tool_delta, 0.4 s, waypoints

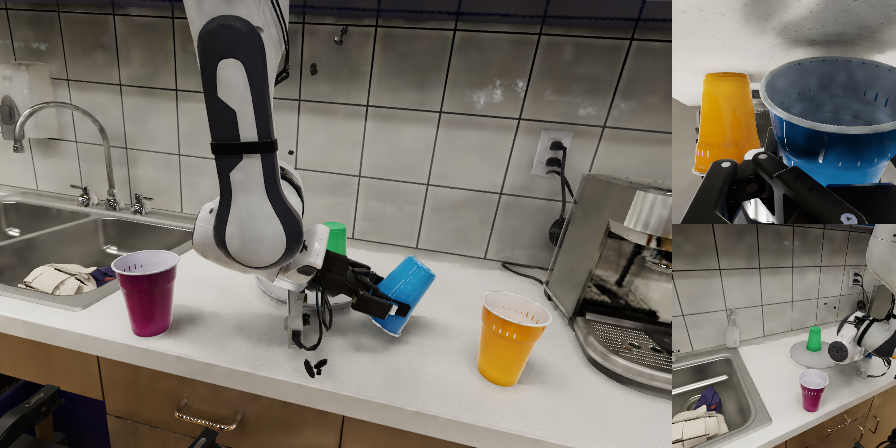R 134 278 507, 93 34 15, -15 0 99, 77. Camera 476, 3 29 96, 100 -9 0

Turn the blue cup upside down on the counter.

R509501503501499500500
